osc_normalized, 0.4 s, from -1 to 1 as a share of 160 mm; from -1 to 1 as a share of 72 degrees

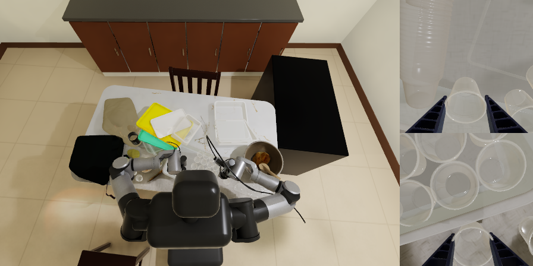R 269 -216 34, 17 19 -97, 74 -67 0, 40. L 257 93 37, 0 0 -100, -10 -99 0, 45. Camera 5 -23 1271, 41 -3 -91, -2 -100 2

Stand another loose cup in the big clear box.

[-0.002, 0.001, 0.146, 0.000, -0.004, -0.002, 0.26, 0.001, -0.003, 0.117, -0.001, -0.002, 0.000, 0.10]
